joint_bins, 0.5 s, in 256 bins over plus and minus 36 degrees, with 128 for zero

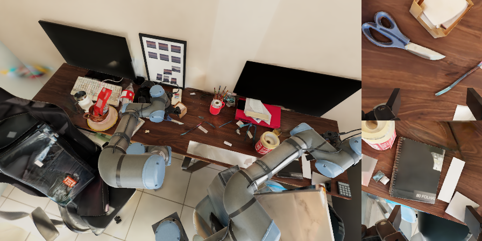R joints -85 -134 -39 -84 95 -65, 848 -259 291, 21 10 -97, 92 -35 16, 80. L joints -29 -64 -139 -62 77 -4, 309 386 153, 24 -5 -97, 87 -42 24, 81. Camera 77 -209 1194, 22 45 -86, 90 -45 0

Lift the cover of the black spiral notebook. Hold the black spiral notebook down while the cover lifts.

128 128 128 128 128 128 234 46 119 143 142 143 178 234
